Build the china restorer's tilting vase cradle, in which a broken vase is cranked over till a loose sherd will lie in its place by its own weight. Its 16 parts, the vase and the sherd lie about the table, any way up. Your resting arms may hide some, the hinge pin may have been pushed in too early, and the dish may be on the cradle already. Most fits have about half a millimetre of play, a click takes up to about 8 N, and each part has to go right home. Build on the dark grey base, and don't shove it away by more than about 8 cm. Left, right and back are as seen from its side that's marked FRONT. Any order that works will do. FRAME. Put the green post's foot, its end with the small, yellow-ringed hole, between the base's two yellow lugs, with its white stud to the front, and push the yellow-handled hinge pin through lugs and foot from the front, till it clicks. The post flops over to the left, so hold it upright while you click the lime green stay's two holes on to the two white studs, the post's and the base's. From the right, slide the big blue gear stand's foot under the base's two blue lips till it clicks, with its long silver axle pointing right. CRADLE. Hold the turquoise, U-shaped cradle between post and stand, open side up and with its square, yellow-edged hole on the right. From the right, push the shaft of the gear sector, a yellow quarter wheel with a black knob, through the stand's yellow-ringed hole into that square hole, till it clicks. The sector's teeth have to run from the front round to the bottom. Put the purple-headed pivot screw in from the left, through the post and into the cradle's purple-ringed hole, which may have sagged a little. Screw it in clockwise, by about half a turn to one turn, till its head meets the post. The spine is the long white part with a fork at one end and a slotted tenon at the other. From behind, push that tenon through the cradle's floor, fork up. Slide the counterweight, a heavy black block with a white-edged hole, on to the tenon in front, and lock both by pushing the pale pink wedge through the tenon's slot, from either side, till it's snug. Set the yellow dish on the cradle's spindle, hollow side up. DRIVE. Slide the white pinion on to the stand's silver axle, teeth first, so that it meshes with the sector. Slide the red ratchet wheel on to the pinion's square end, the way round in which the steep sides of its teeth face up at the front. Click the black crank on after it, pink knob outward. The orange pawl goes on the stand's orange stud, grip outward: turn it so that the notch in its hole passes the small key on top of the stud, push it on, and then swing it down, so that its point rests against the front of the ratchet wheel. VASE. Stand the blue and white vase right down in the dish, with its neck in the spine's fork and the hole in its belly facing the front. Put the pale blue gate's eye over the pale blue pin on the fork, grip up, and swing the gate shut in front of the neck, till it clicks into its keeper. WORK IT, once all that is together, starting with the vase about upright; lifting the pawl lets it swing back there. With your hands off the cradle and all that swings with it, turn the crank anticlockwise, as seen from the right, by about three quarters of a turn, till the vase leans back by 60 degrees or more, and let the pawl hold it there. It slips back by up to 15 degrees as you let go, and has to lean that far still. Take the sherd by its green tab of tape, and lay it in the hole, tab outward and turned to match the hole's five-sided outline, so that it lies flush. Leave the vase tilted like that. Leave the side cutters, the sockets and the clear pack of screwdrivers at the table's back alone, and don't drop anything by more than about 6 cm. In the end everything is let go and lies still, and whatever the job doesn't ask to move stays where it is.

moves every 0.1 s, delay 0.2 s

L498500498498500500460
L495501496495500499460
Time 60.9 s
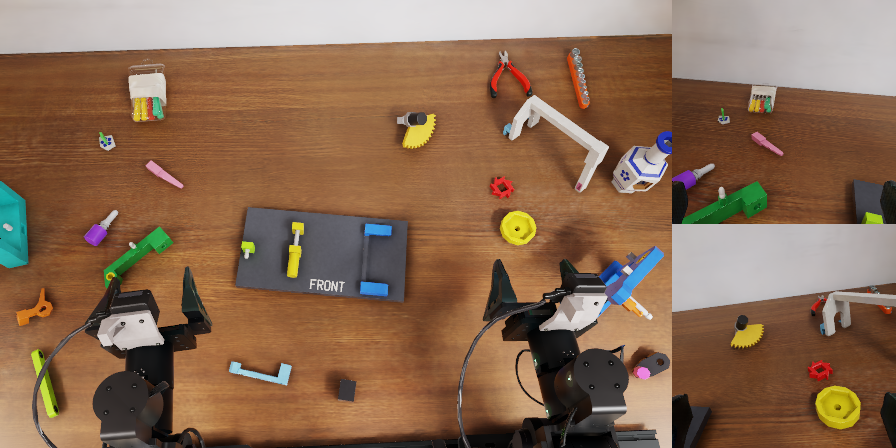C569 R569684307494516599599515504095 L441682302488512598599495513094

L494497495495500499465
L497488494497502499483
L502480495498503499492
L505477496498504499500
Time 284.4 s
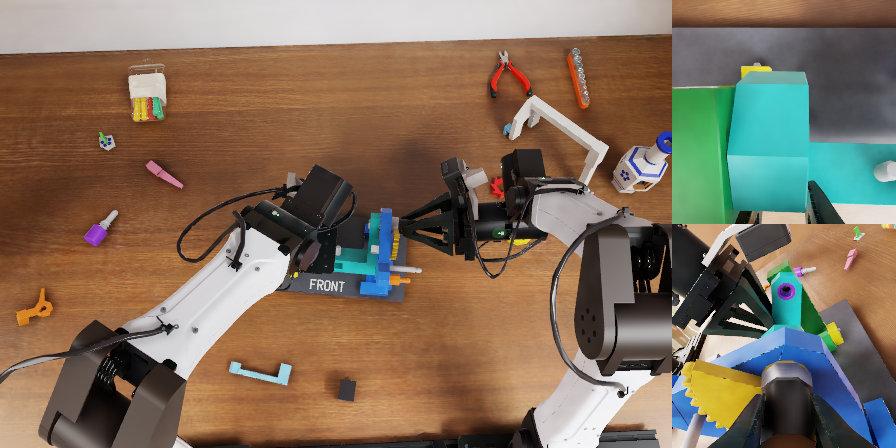C569 R527696324401516500508553584022 L490707319502596527600500491022

R488496494501496502490 L501468498505500498500
R488495494501496502490 L501480501505500499500
R489496494500496502490 L499491501503499500500
R489496494500496502490 L498495500
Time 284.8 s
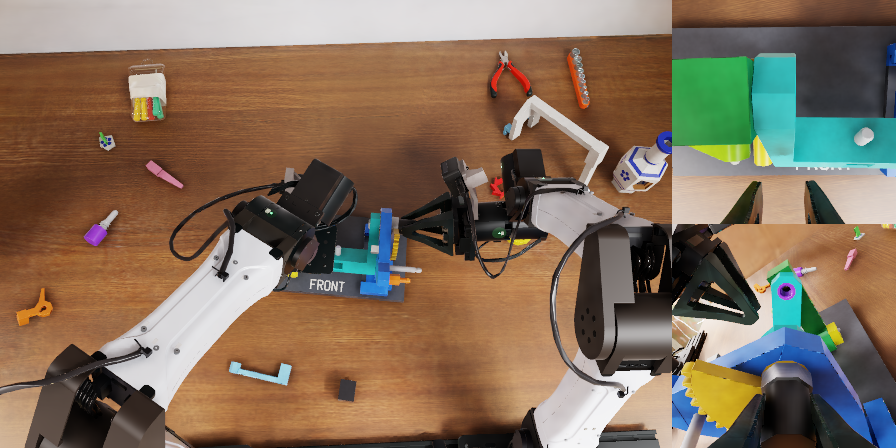C569 R527696324401516500508553584022 L490699317503596528599499490022

R489496494501496502490 L498495500
R489496494501496502490 L498495500
R488496494500496502490 L499495501
R489495494500496502490 L498496501
R489496494500496502490 L498497501
R489496494501496502490 L498498501
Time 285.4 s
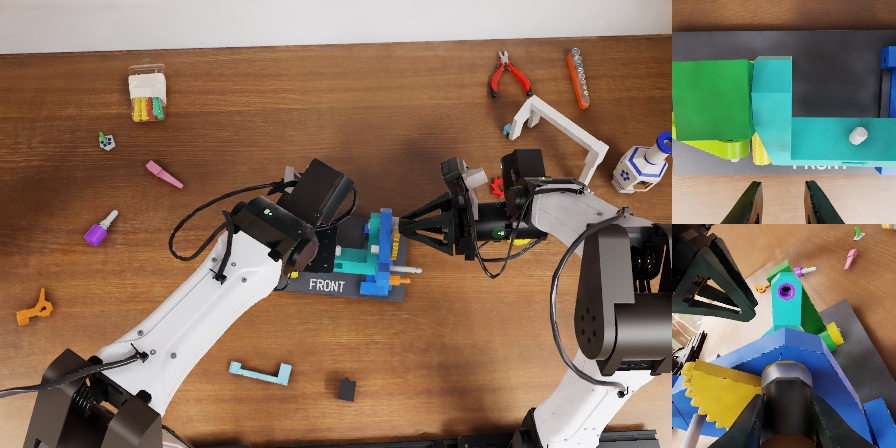C569 R527696324401516500508553584022 L490698317504596529600499490022

R489496494501496502490
R489496494500496502490
R488496494500496502490
R488496494501496502490
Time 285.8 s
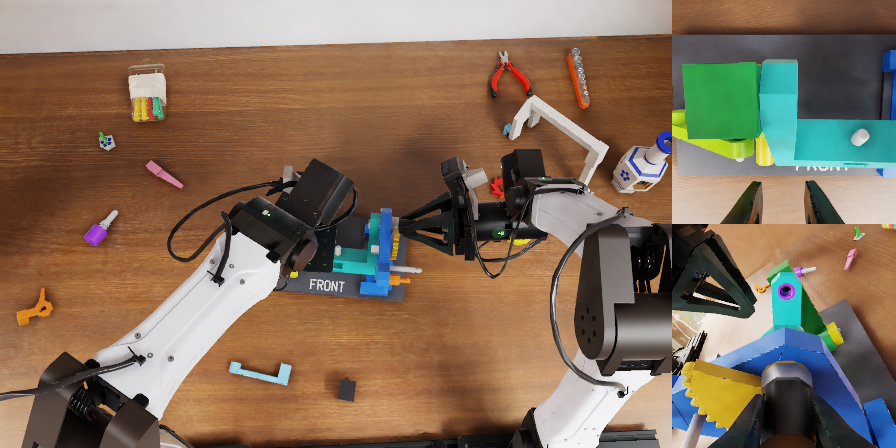C569 R527696324401516500508553584022 L490697318503595530600500491022

R491497495504497501490
R494498496507498501490
R496499497509498500490
R498499498509499500490
R498499498516499499490
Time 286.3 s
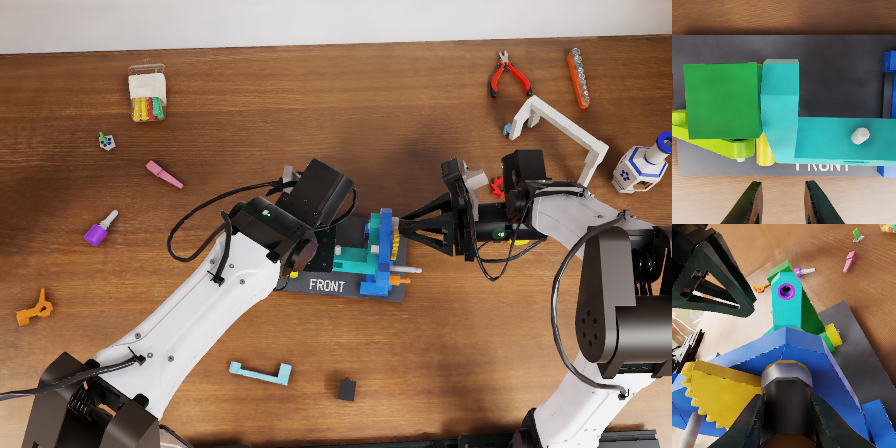C569 R527696324401516500508551586022 L490697318503595530600500491022

R498499498521499498490
R498499498523499498490
R497499498525499497490
R497499498525499497490
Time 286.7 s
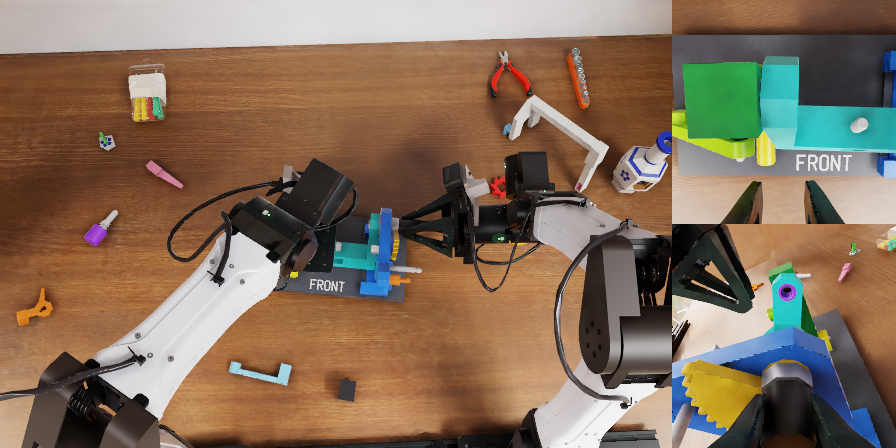C569 R528696324401516503509536593022 L490697318503595530600500491022

R498499498525499497490
R498499498517498497490
R497499498510498498490
R497499498506499499490
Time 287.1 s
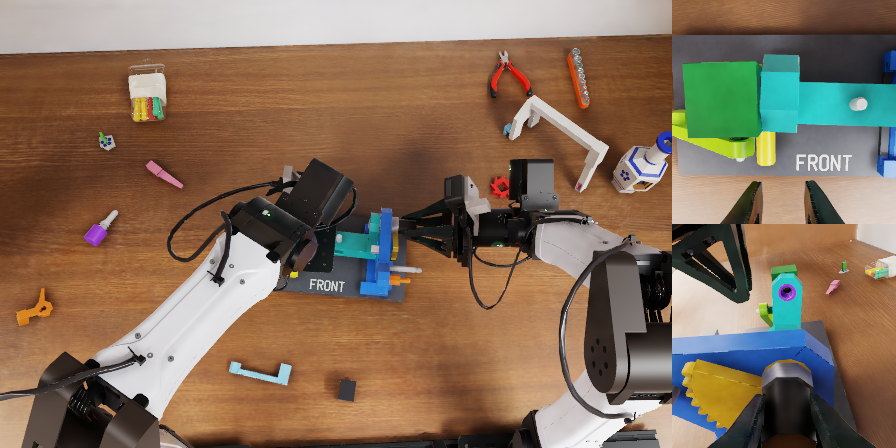C569 R528696324402517507509511599022 L490697318503595530600500491022

R497499498504499499490
R497499498503499499490
R498499498
R498499498
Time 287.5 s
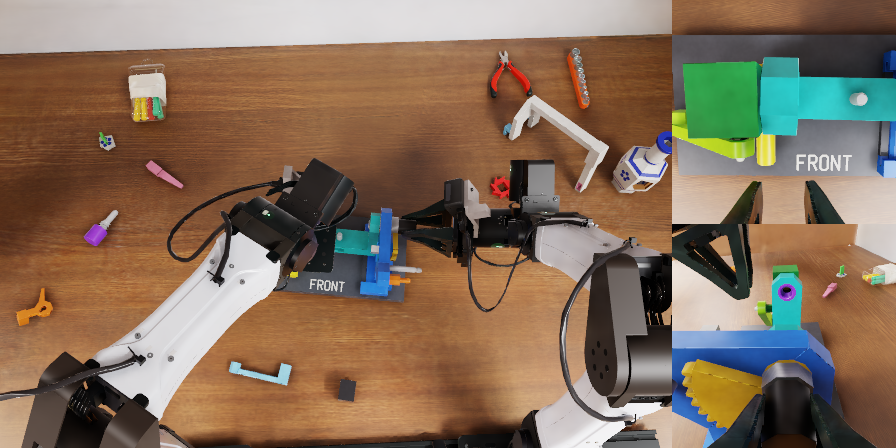C569 R528696324402517508509506599022 L490697318503595530600500491022

R497499498
R497499498
R498499498
R498499498
R497499498
R497499498
R498499498502499499524
R498499498502499499524
R499498499502500499516
R502497500
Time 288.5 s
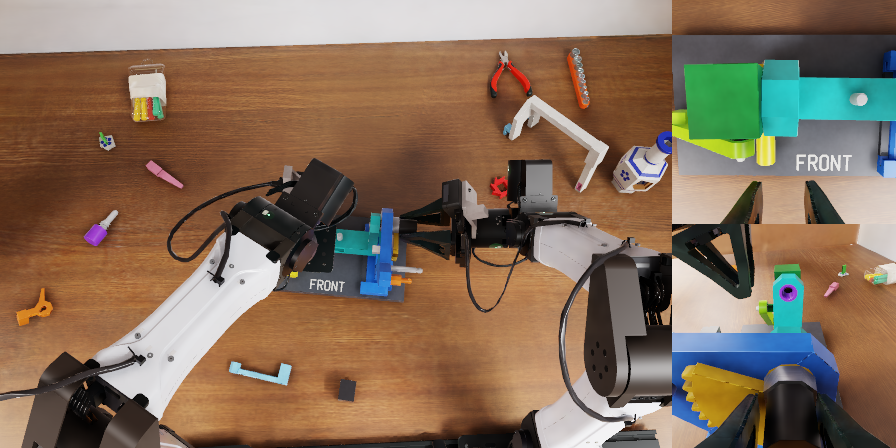C569 R527697324402518507508505600037 L490697318503595530600500491022

R502497500
R502497500
R506497500
R510496500
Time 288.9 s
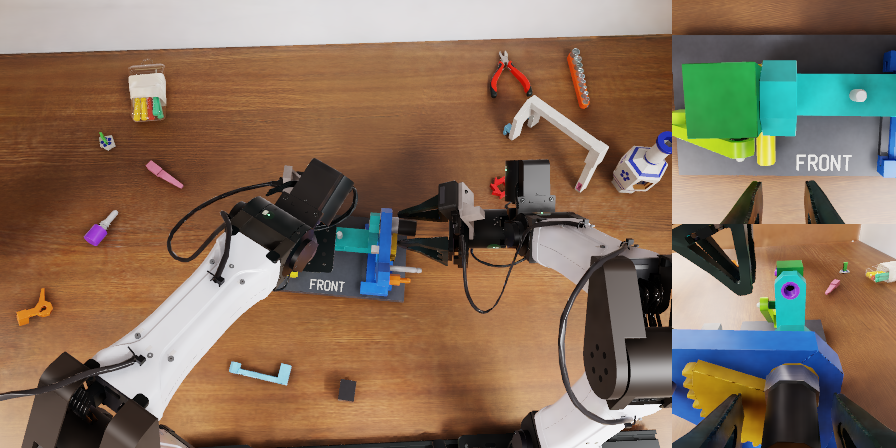C569 R526697324402519507508504600045 L490697318503595530600500491022

R513495501501500502500
R515492507505500503500
R516492508506500503500
R516494510506501504500
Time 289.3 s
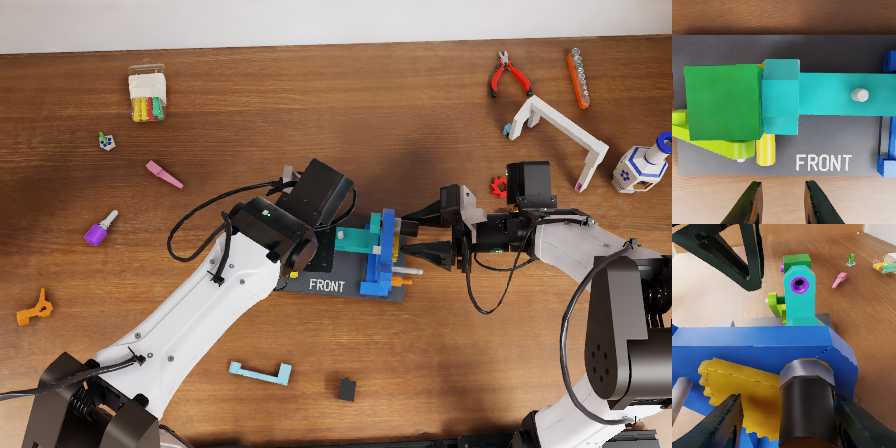C569 R528697321402521505507509599045 L490697318503595530600500491022

R515496510507501504500
R515498510505501503500
R515498511505502503500
R515499511506502503500
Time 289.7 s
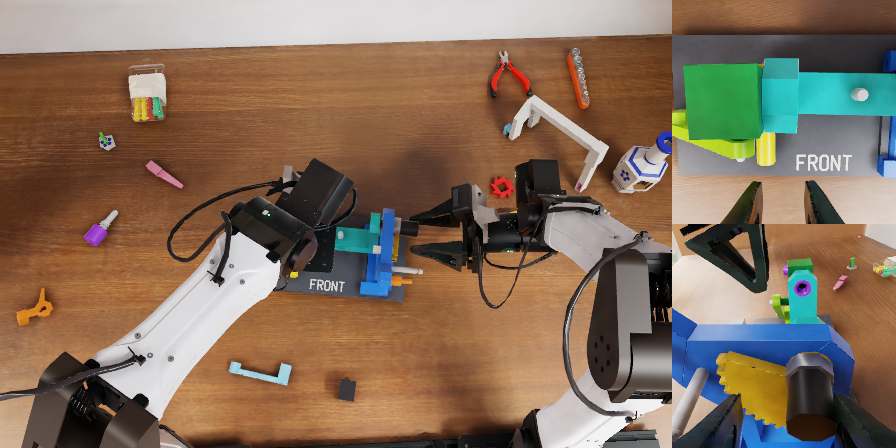C569 R531696321402520504506509599045 L490697318503595530600500491022

R513499511504502503500
R510500512505502502500
R508500512504502502500
R507500511502502502500
